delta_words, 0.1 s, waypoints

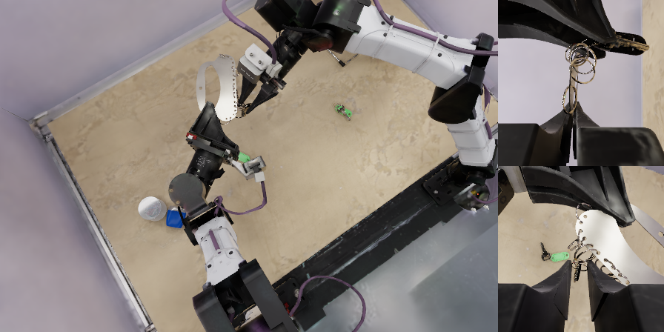R -8 595 279, -65 44 -63, -74 -15 66, 18. L -75 581 266, 39 -7 92, 5 100 5, 2. Camera 809, 0 97 24, 100 0 0

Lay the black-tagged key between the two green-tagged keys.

R right 6 down 9 away 11 tipaway 6 cw 2 tipright 4 close 11 L right 8 down 20 near 5 tipnear 1 ccw 1 tipright 1 close 2
